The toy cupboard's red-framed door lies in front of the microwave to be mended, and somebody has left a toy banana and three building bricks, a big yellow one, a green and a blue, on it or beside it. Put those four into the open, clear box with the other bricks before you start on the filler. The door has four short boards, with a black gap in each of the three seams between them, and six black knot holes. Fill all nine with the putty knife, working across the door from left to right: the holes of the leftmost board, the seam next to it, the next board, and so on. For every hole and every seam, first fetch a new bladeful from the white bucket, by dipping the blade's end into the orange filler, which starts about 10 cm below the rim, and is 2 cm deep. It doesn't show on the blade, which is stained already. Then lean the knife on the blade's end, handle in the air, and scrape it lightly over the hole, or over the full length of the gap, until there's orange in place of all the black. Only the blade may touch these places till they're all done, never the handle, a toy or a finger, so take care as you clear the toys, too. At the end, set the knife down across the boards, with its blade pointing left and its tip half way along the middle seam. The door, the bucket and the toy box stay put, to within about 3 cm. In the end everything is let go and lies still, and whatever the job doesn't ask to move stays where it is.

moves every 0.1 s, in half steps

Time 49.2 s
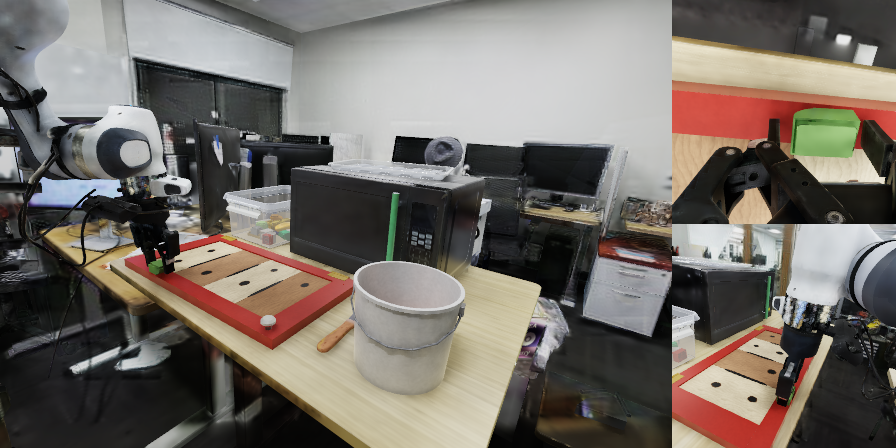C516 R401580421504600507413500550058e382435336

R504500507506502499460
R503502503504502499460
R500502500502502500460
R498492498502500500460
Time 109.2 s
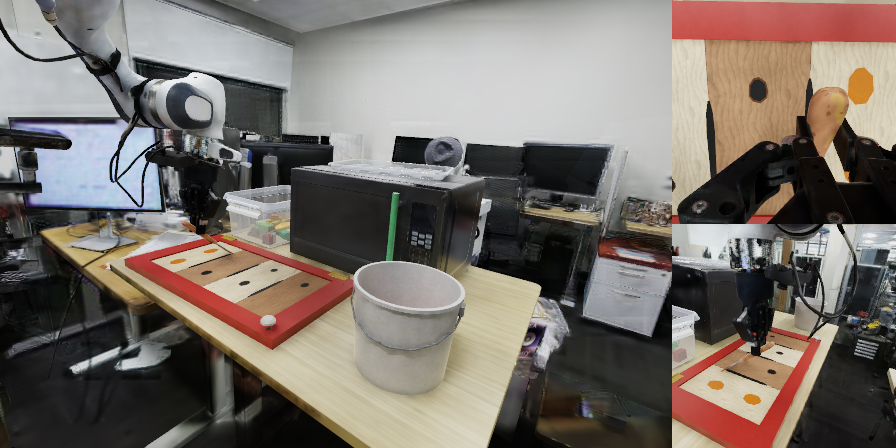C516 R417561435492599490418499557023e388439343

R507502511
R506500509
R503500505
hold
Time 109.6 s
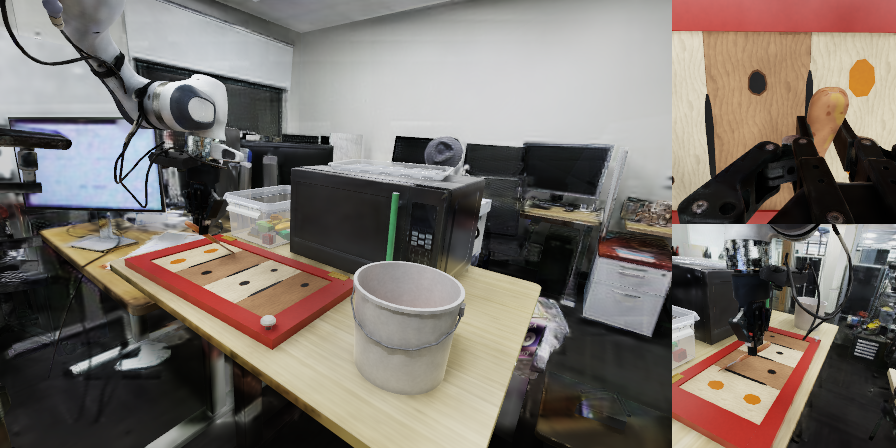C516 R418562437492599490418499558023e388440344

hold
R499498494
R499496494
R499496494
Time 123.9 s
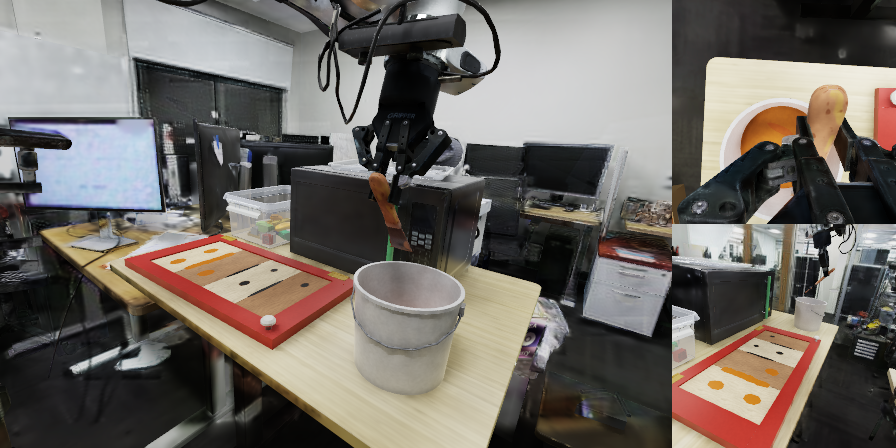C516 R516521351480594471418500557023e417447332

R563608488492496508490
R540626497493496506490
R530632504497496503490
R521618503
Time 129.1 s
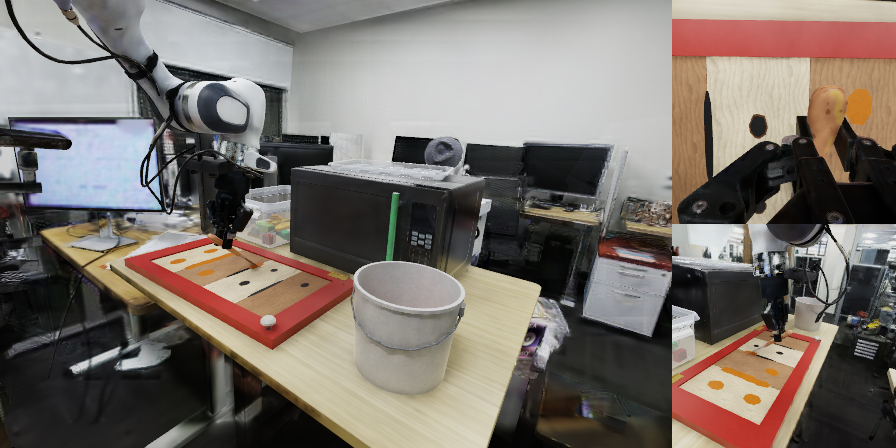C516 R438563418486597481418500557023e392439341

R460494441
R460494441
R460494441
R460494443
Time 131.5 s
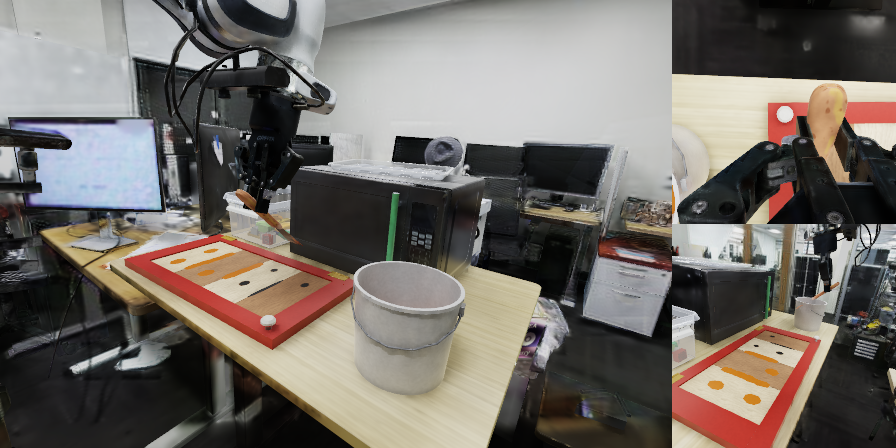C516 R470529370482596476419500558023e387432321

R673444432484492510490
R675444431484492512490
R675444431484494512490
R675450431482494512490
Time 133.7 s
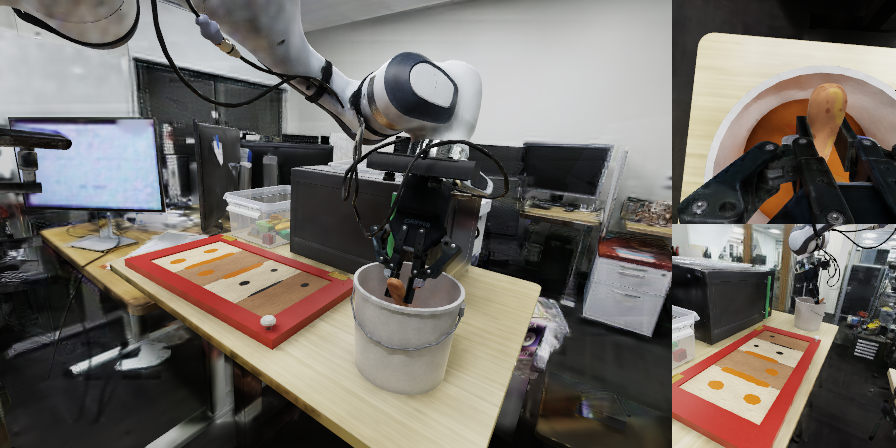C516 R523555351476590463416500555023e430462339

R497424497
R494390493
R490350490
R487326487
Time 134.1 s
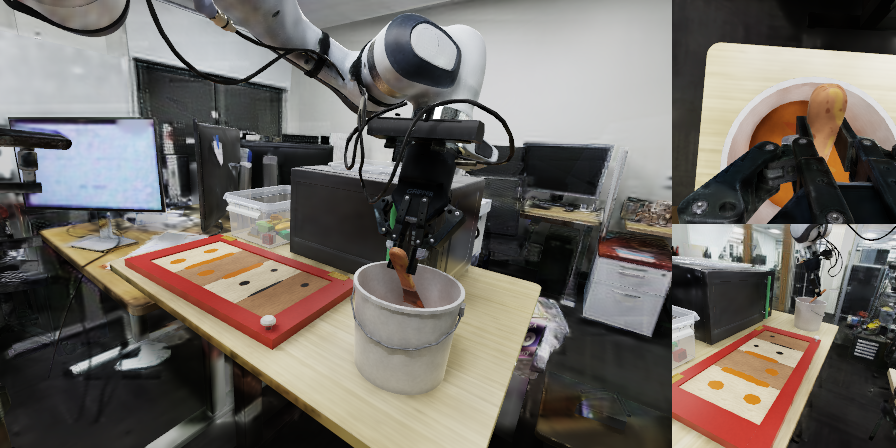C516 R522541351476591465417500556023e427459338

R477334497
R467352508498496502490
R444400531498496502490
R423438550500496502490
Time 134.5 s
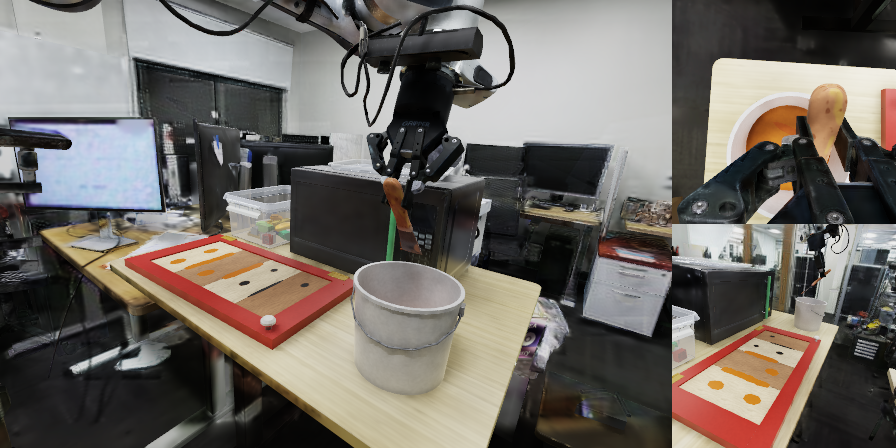C516 R518520354477592467417500556023e422453336

R398486576500498500490
R375520590500500500490
R361542599502500500490
R355552601505500497490
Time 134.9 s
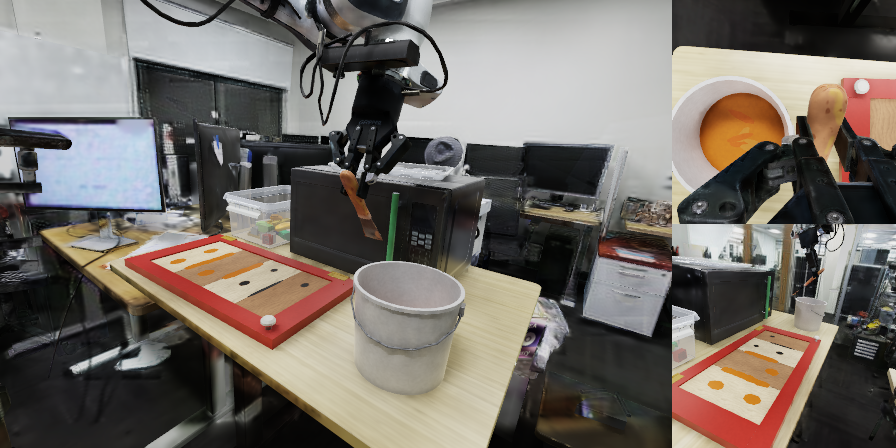C516 R503522370478592467417500556023e414447337

R354554597507502496490
R355554592507502496490
R356552590507504496490
R359552592507504494490
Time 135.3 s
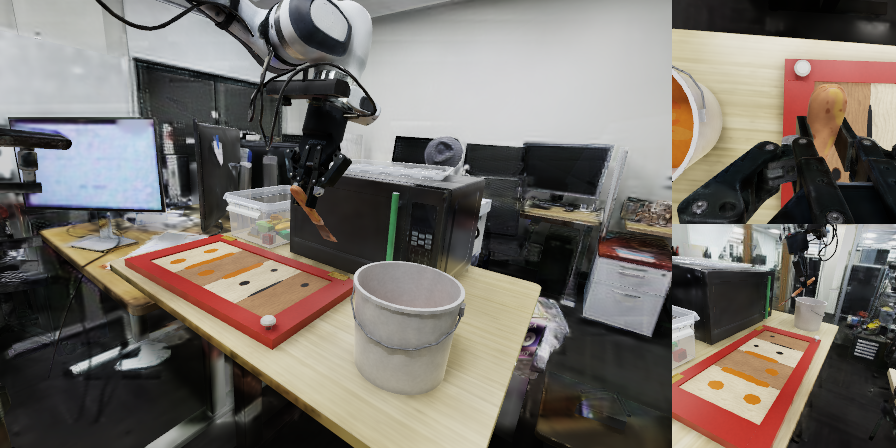C516 R483531388480593470417500556023e404442338

R363552593507502494490
R365552592507502494490
R372560587507502496490
R381566582507504496490
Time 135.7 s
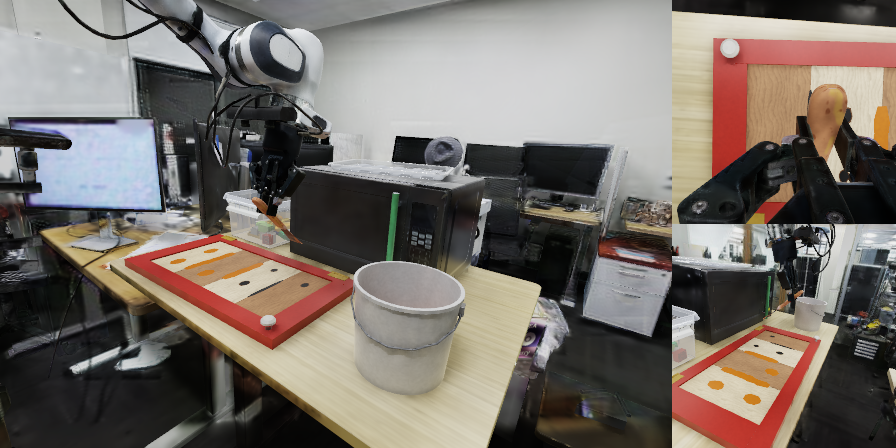C516 R463541405482595474417500556023e398440339

R407580562505504497490
R430592543505502497490
R460590521
R479586507
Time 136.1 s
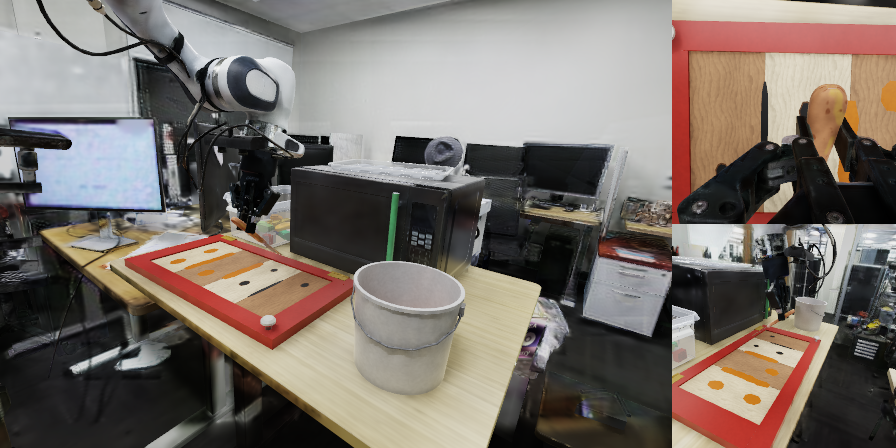C516 R452552413484596476418500557023e396440341

R494570499
R500554498
R500532500
R500516500
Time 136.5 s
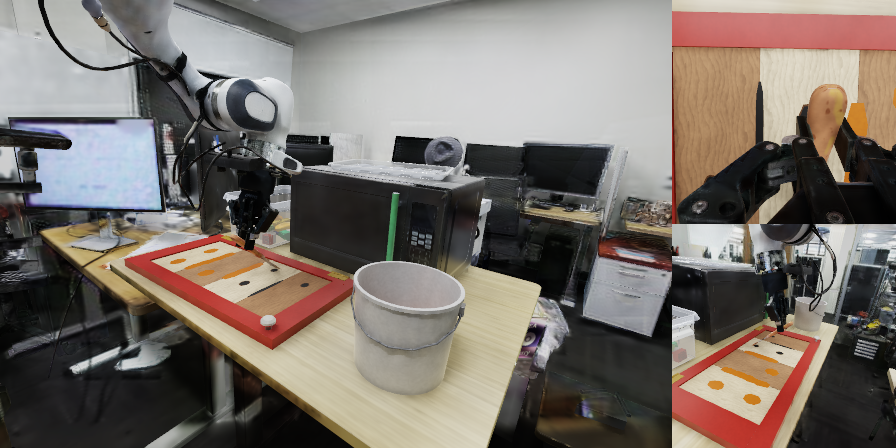C516 R451562413484596476418500557023e398442344

R500506500
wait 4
R496502491
R490504482
R486504474
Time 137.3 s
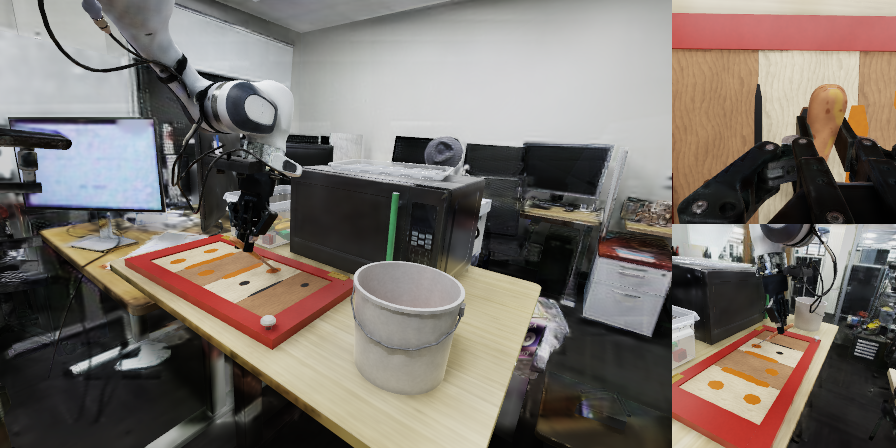C516 R450563413483596477418500557023e398442344

R481500471
R478494466
R475490463
R475470463
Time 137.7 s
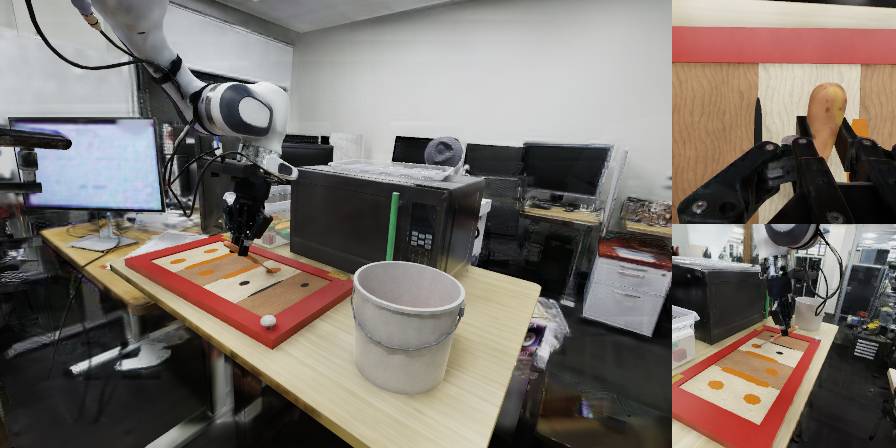C516 R448564409483596476418500558023e396441342

R475452463
R486420466
R496392466
R529378448497496503490
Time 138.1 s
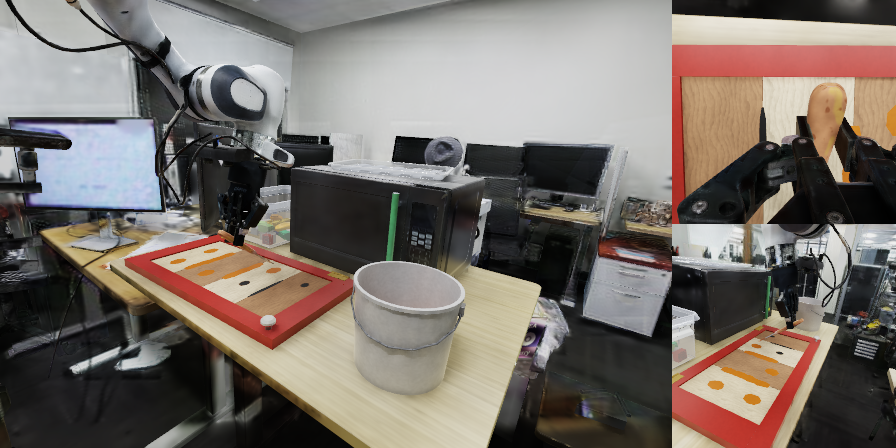C516 R447555406484596477419500558023e393437337

R560374431493494506490
R597390410491490506490
R623408398489486507490
R636422393485484507490
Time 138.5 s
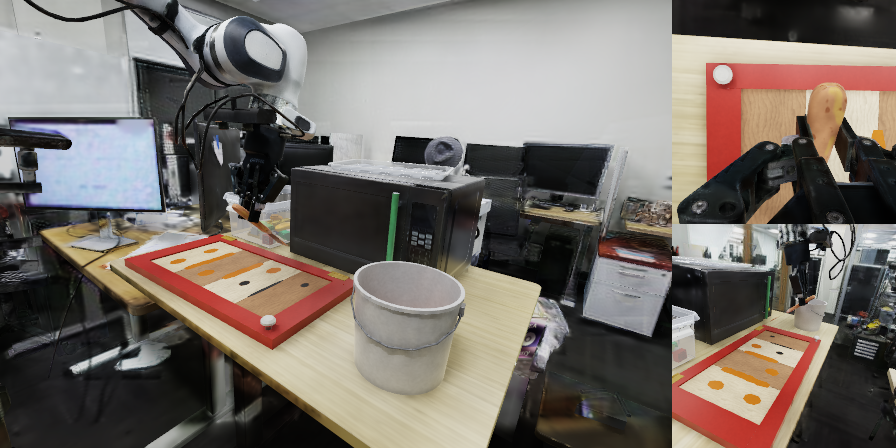C516 R460540394482595475417499556023e392435332

R640430394485484507490
R641434400483484508490
R644438402483484508490
R646438403483484508490
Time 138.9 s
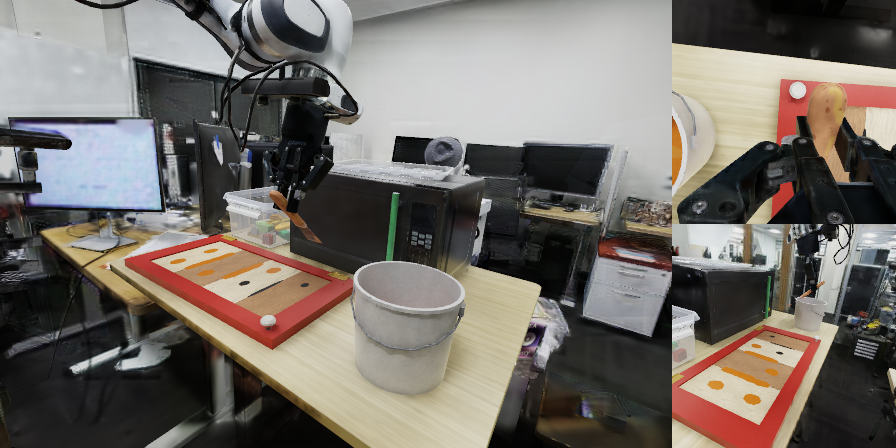C516 R480530378481593470414500552023e398437331

R646436403483484508490
R649434405483484508490
R649434405482484510490
R645444408482484510490
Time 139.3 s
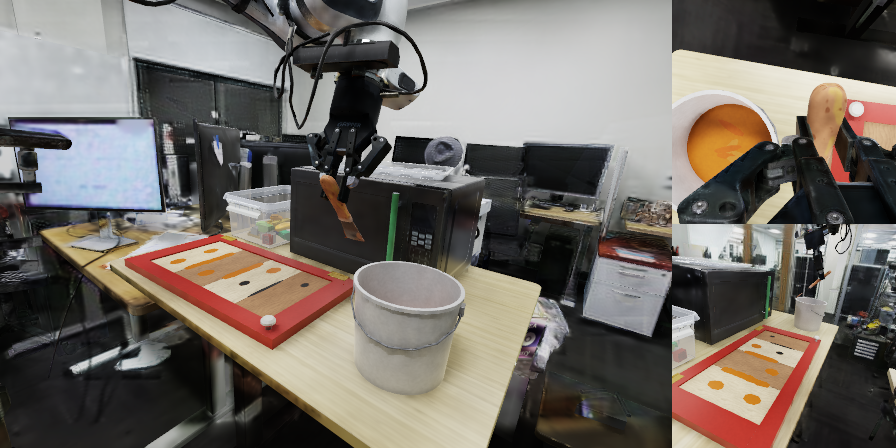C516 R500521362481591463411500546023e408443333

R644456412484486510490
R627490426485488507490
R609520440485490507490
R581566461487490507490
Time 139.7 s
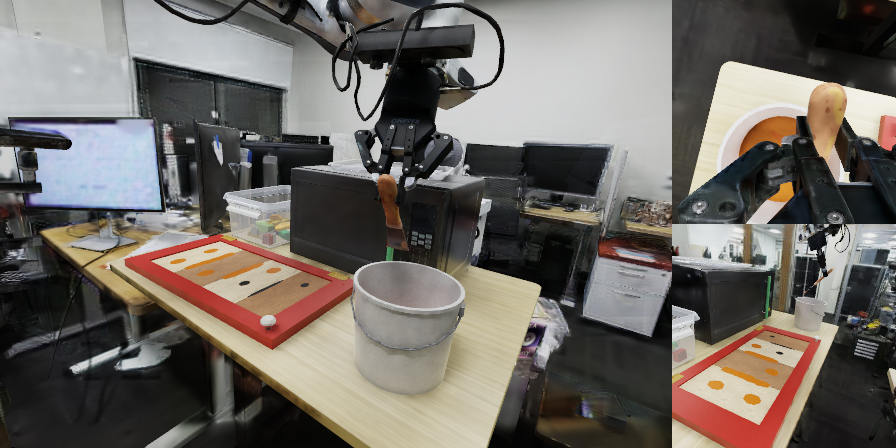C516 R516520352481589459410500543023e419450336

R559600478489492507490
R541622493491494504490
R531632499494494501490
R522618499496494499490
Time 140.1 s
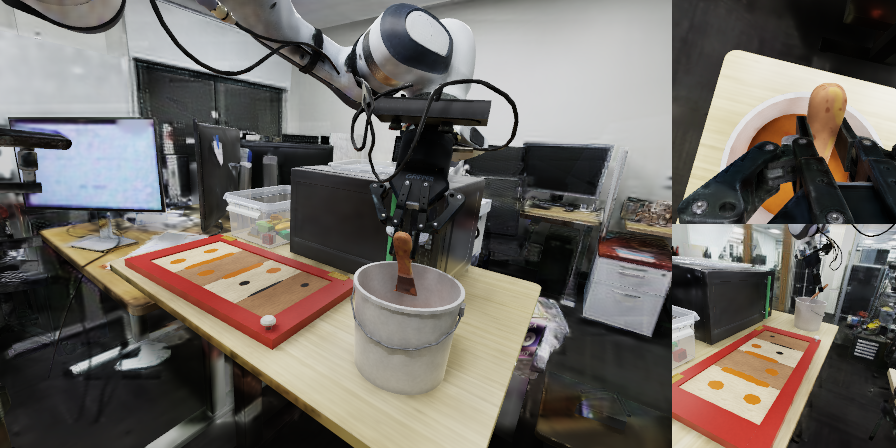C516 R523541350479587456409498541023e427459339

R512604499
R506574501
R504552501
R502524502
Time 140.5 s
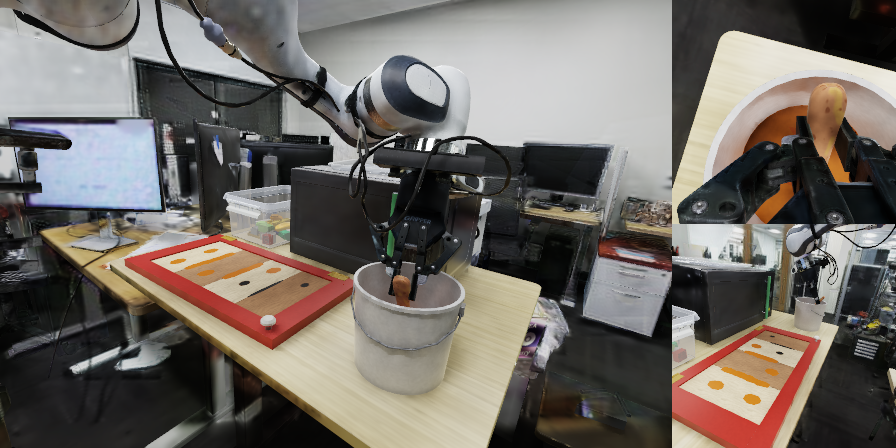C516 R524554350479587455408499540023e430463340

R502508500
hold
R502496498
R502496498
R502496498
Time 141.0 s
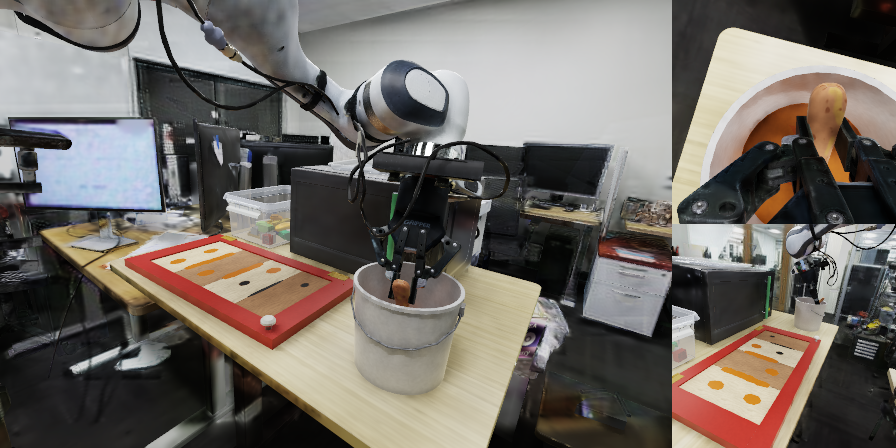C516 R524555350480587455408499540023e430463340

R502496498
R501496496
R501496496
R500496498
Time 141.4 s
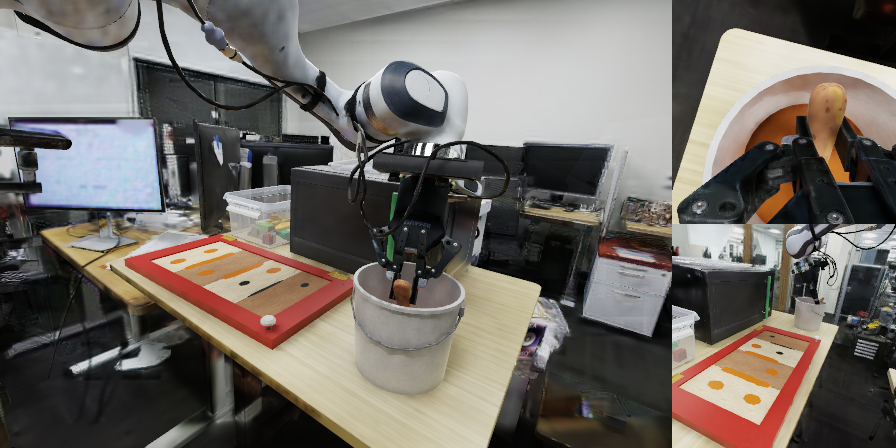C516 R524555350480587455408500539023e430463340

R500496498
R498496500
hold
hold
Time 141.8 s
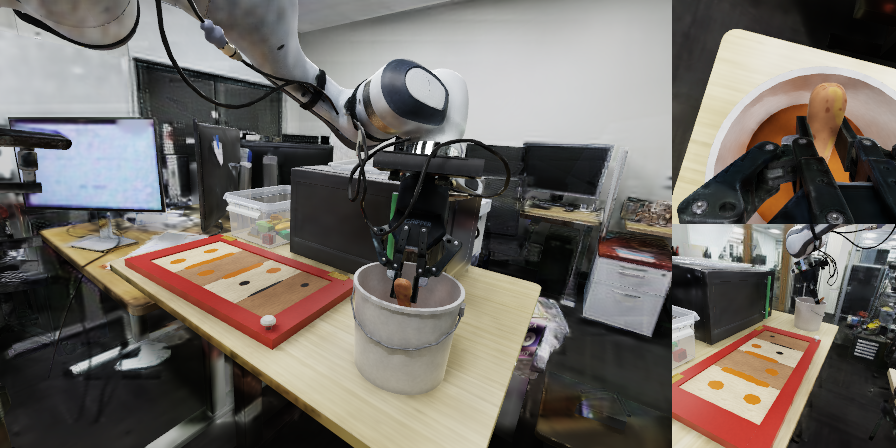C516 R524554350481587455408500539023e430463340

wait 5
R500480498
R500462498
R497424495
R494394493
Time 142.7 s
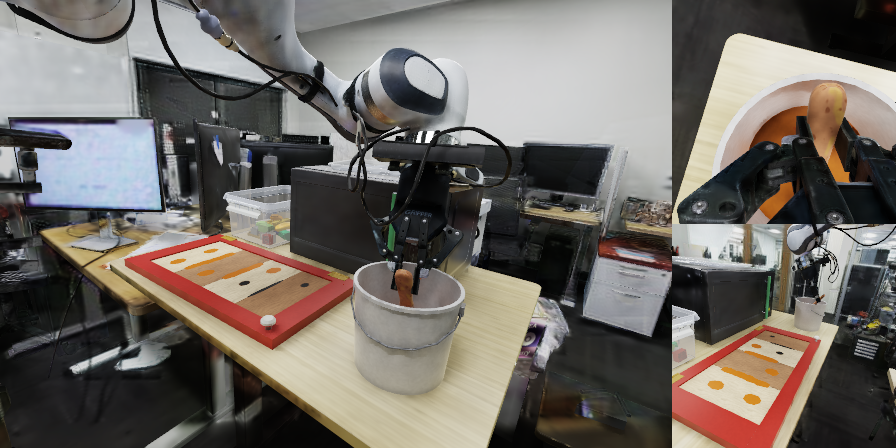C516 R524549350481587455408501540023e428461339

R492356492
R492334494
R480344501501500504490
R466362512
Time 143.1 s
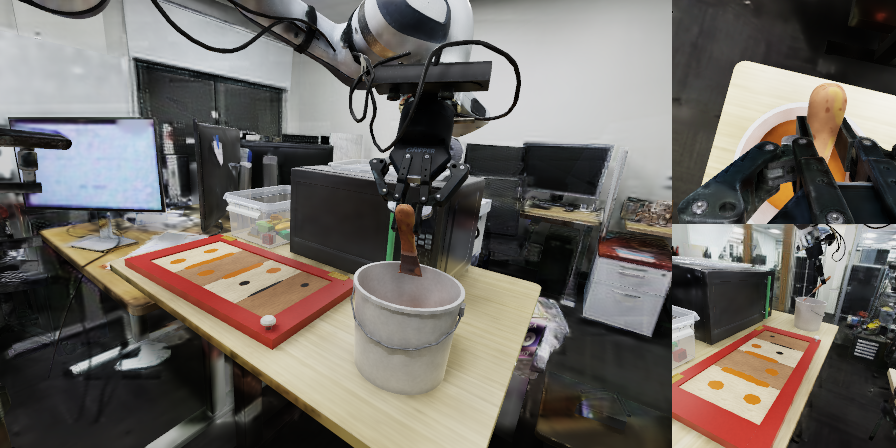C516 R522529349481587455409502541023e425456337

R439412530503502503490
R415450548505502503490
R382498566505506503490
R355530576507508503490
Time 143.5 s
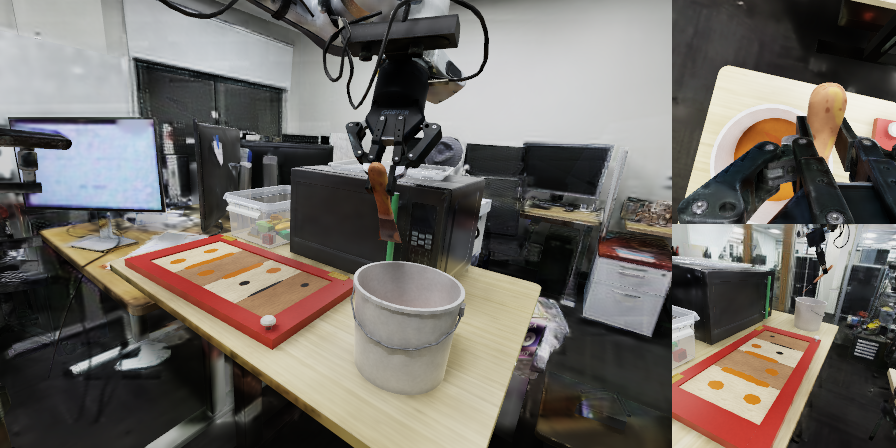C516 R511518356481588457410502543023e416448336

R340552581508510500490
R334562581512510497490
R333562577512512497490
R332560573514512497490
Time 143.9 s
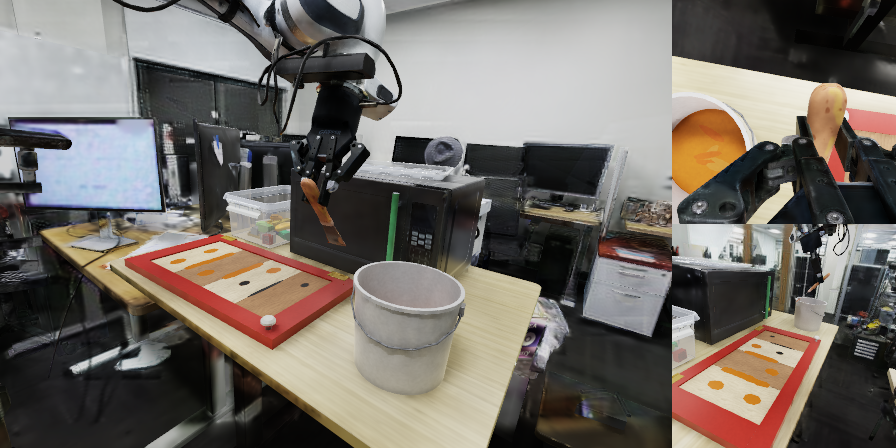C516 R488526370481589460411502546023e404440333

R336560572514514497490
R338558572514514497490
R340558571514514497490
R344556572514514497490
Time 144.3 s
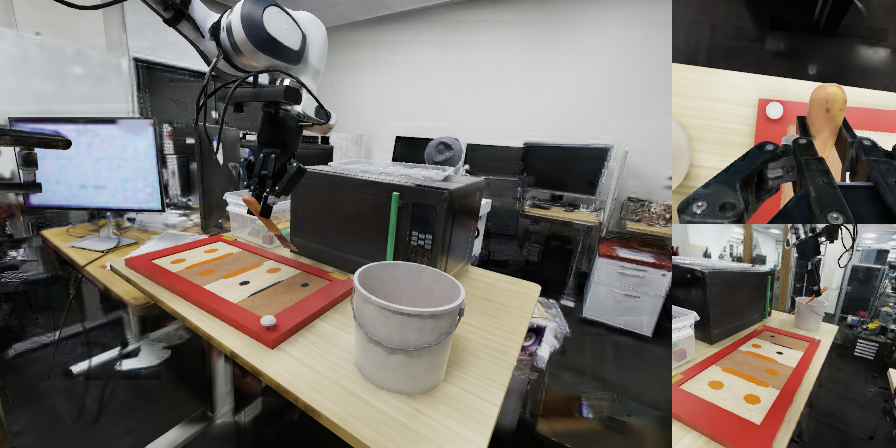C516 R463535382481591464414502551023e393435330

R352562571514514497490
R362570568514514497490
R390582556512512499490
R416592544508510500490
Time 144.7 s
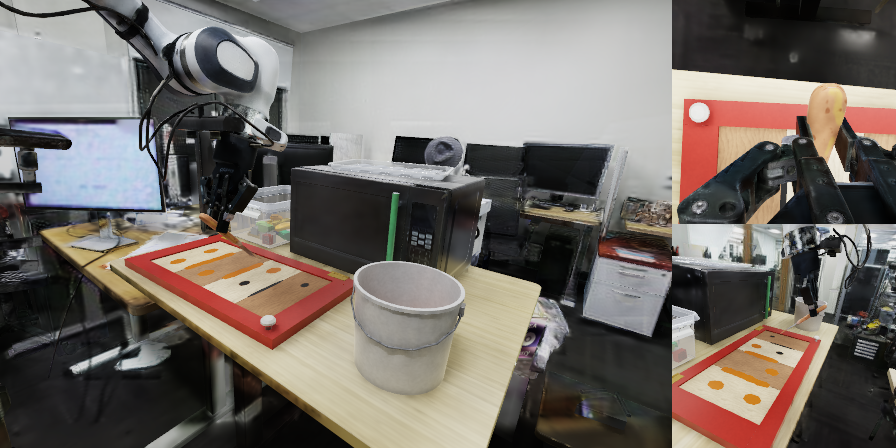C516 R443547392482593469416502554023e386433328

R453590527507510503490
R477584517507508503490
R495568515505506503490
R502556516503506505490
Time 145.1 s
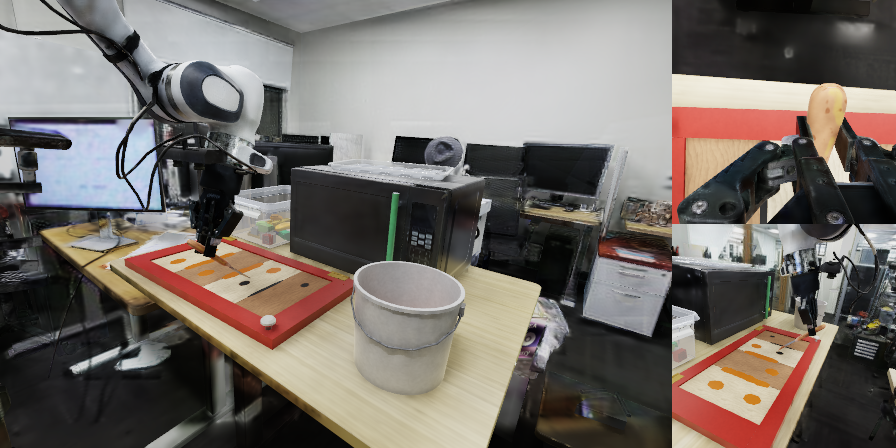C516 R438558392483594471417502556023e387434330

R504534518503506505490
R506518519503506505490
R506508519503504503490
R506504519503504503490
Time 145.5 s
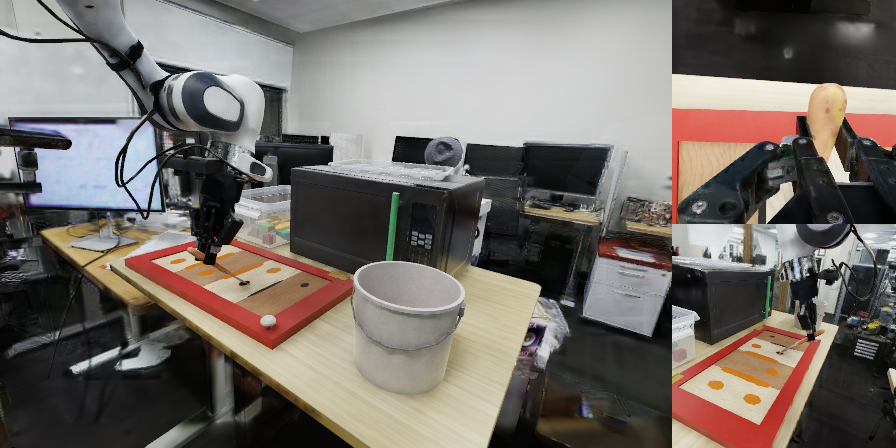C516 R438562392482594471417502556023e388434332

R506502517503504503490
R506502517503504503490
R506502517503504503490
R507502515
R507502511
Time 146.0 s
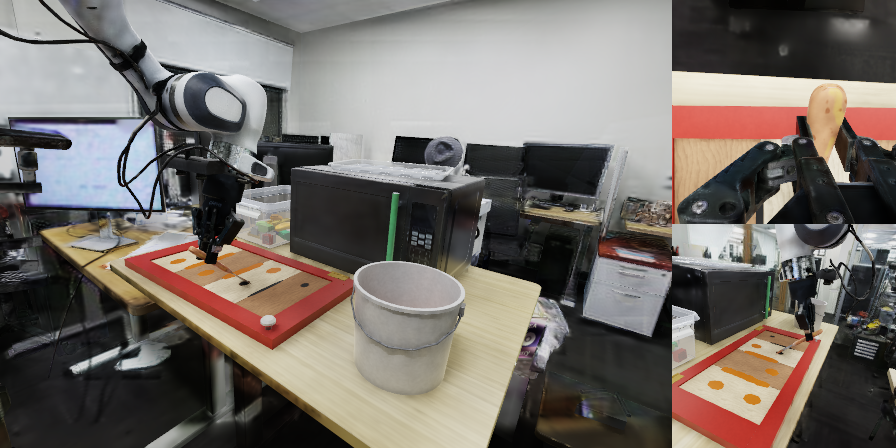C516 R438562394481594472418501557023e389435332

R505502505
hold
hold
R498498498
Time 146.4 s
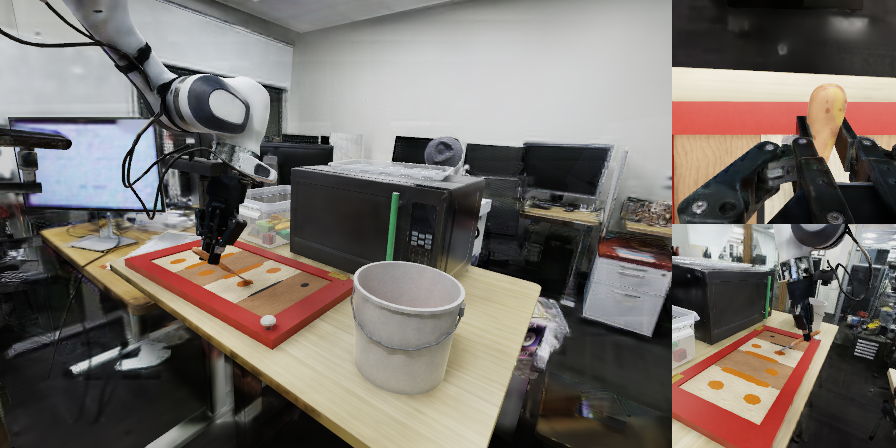C516 R438563395481594472418500558023e390435333

R497496497
R497496497
R499496496
R499496496
R497496497
R497496497
R497496497
R491498490
R488498482
R482498475
R478500468
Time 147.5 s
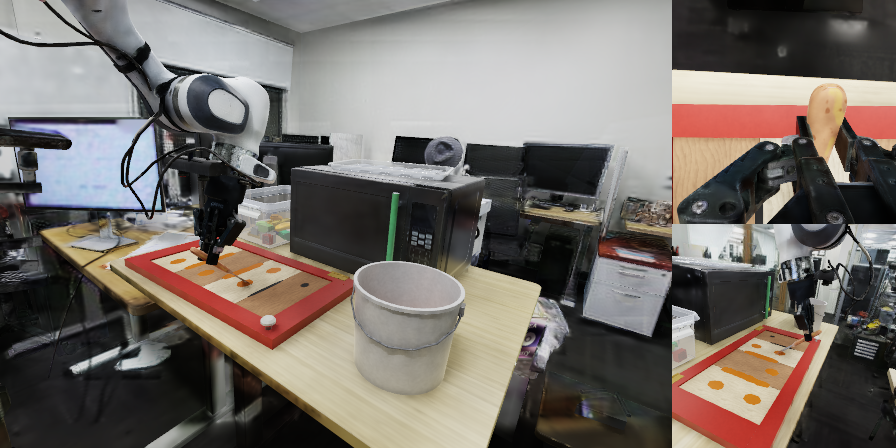C516 R438563394480594472418500557023e389435333

R475500463
R473500461
R473496461
R475490463
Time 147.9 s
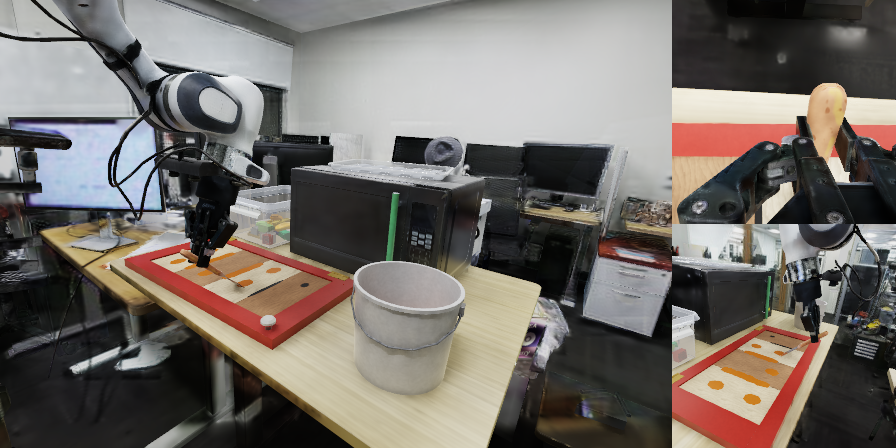C516 R435562390479593471418500557023e387434330

R477466464
R480442468
R501412467
R521394466502496498490
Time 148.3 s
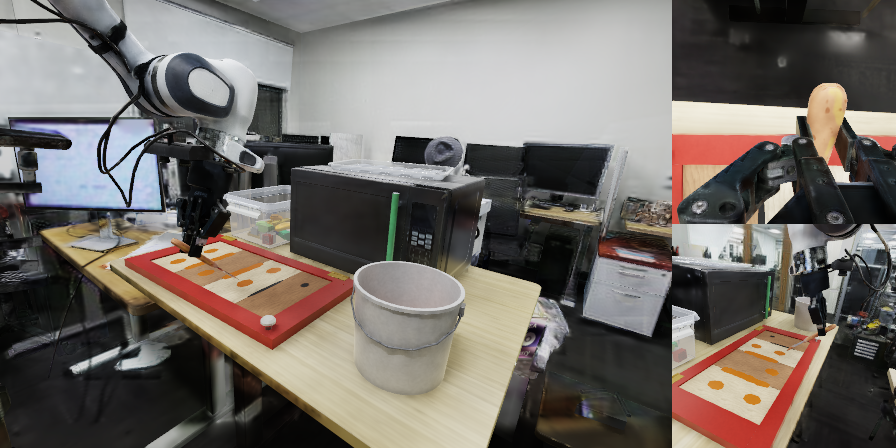C516 R433554386479594471418500557023e383432325

R566394454498492500490
R606400445494488501490
R643420435490484500490
R661438433488482501490
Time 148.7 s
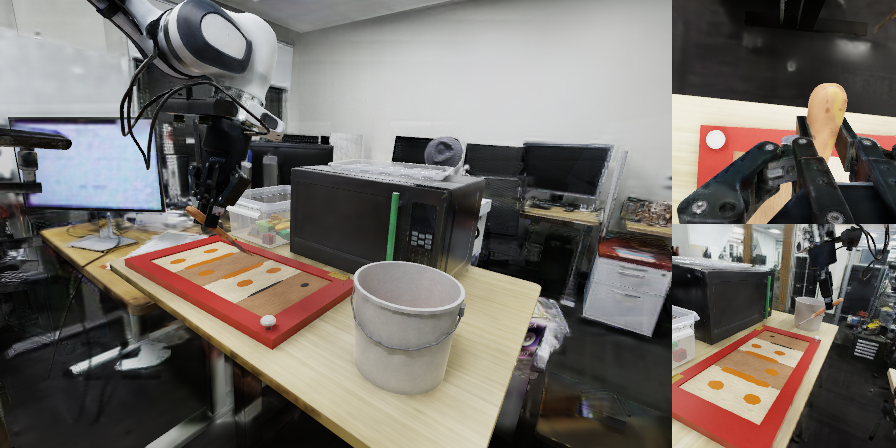C516 R447538378480593470415499552023e382431320

R668450435486482503490
R669458439484480504490
R672458443484480504490
R674458444484480504490
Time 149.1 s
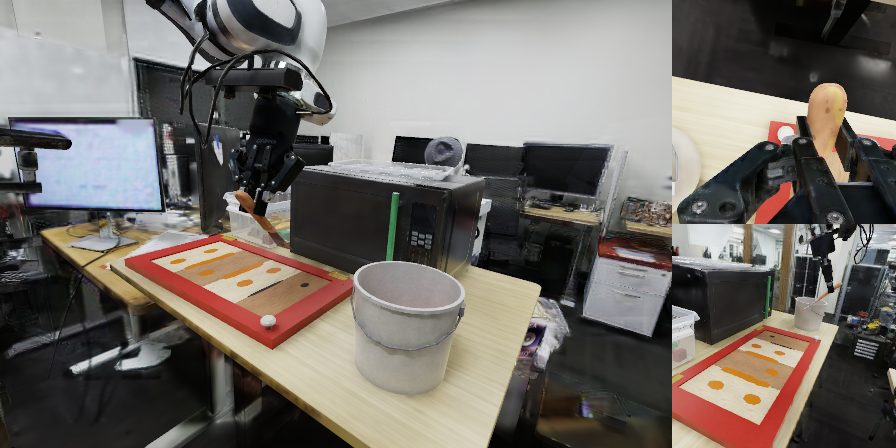C516 R467530369481592464411499545023e388433324

R676456446484480504490
R678454445484480504490
R678454445482480504490
R680454445482480504490
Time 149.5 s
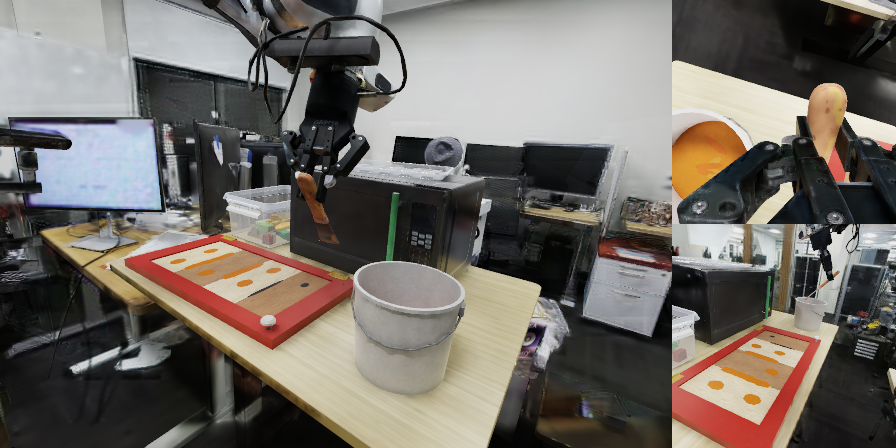C516 R493521358483589457406499535023e402438330

R677466448484482504490
R673478450484482504490
R653512459486484503490
R633542470488486501490
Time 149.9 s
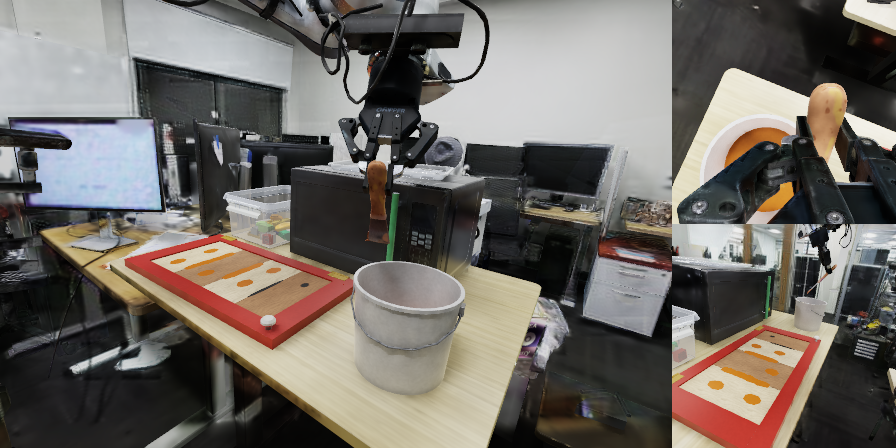C516 R514517349485586452404498527023e415447335

R601588483490490500490
R576620493490494500490
R558642501493494497490
R545650506495496495490
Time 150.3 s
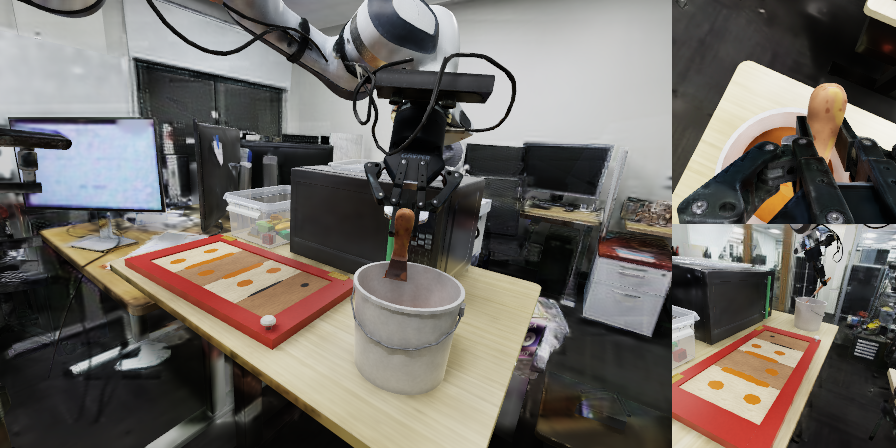C516 R521530348484584449403496524023e423455338

R534638505496498493490
R523622503498500492490
R517594502498500492490
R515572503500500492490
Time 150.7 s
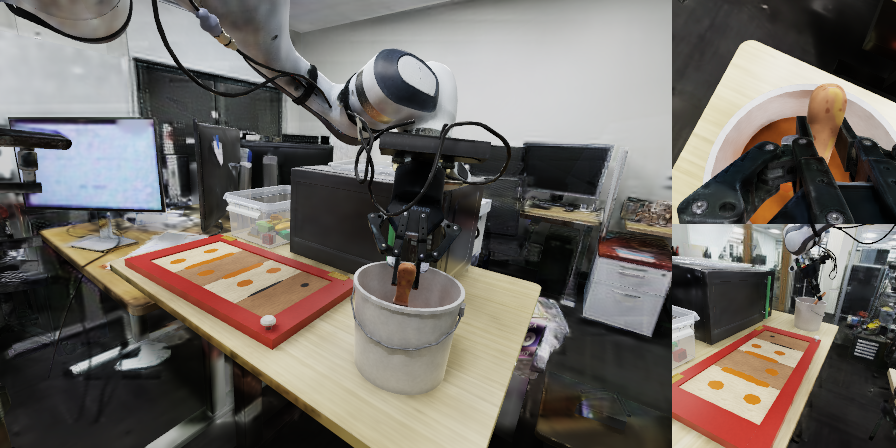C516 R524550349484584447403496523023e428461341

R513546503500500492490
R511530504500500492490
R511520504500500492490
R511518504500500492490
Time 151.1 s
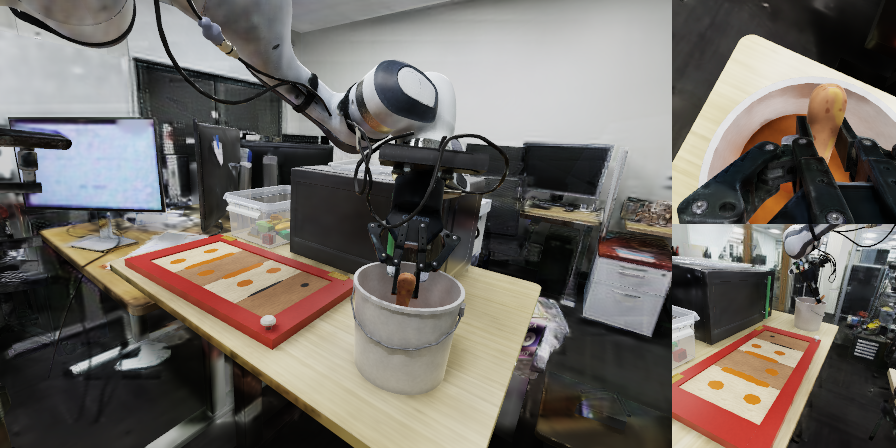C516 R524552349485584447403497523023e428462341

R509516502500500492490
R509516502501500494490
R506514501
R505510497
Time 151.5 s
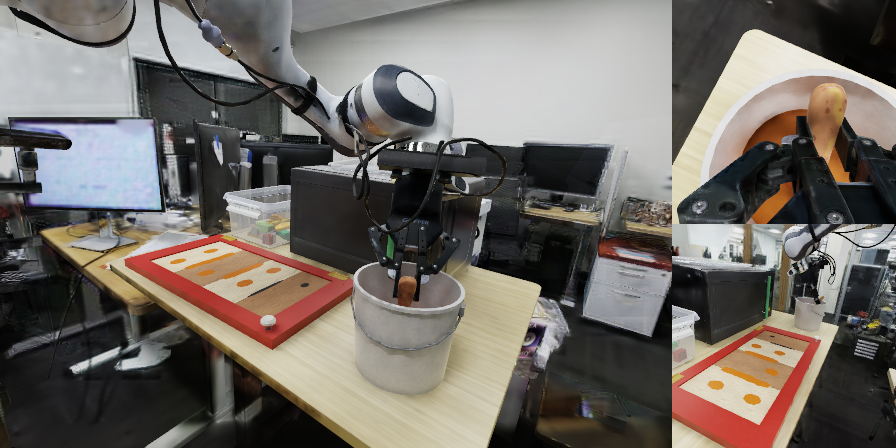C516 R525554350486584448403499523023e428462341

R503504497
hold
hold
hold
